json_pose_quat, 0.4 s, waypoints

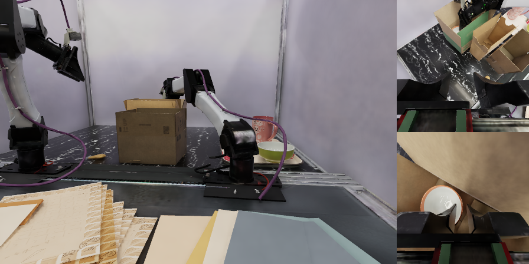R 565 69 62, 59 51 -63, 52 -83 -18, 27. L 266 308 285, 67 -57 -48, -65 -76 1, 60. Camera -557 -257 250, 97 12 -20, 12 -99 0
{"right": {"position": [0.565, 0.069, 0.062], "rotation": [0.197, -0.877, -0.211, -0.383], "gripper": 0.027}, "left": {"position": [0.266, 0.308, 0.285], "rotation": [0.178, 0.809, -0.294, 0.477], "gripper": 0.060}}

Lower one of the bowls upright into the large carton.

{"right": {"position": [0.539, 0.061, 0.134], "rotation": [0.193, -0.872, -0.209, -0.397]}, "left": {"rotation": [0.178, 0.809, -0.294, 0.476], "gripper": 0.061}}
